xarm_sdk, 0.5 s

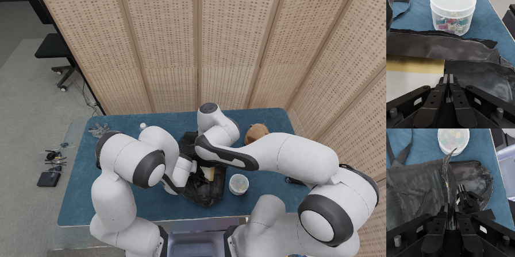R 346 -70 245, -8 -5 -100, -95 31 6, 7. L 291 -61 30, -9 -70 -71, -100 8 5, 1. Camera -115 -6 1145, 57 1 -82, 0 -100 -2
right.set_servo_cartesian([345.5, -69.7, 245.2, 176.3, -4.1, -107.7])
right.set_gripper_position(69)
left.set_servo_cartesian([291.3, -61.5, 30.3, 176.3, -44.8, -91.9])
left.set_gripper_position(13)

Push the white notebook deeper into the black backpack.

right.set_servo_cartesian([345.5, -69.7, 245.2, 176.3, -4.2, -107.7])
right.set_gripper_position(0)
left.set_servo_cartesian([254.5, -32.9, 71.9, 167.6, -43.1, -83.8])
left.set_gripper_position(2)
